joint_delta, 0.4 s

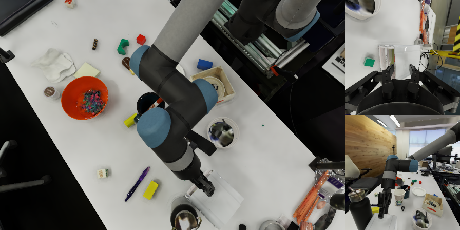R joints -172 -61 94 -124 -50 181, 589 381 159, -8 64 -76, -10 76 64, 44. Camera 646 306 806, -18 -22 -96, -79 61 0

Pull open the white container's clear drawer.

R502500497504499504501
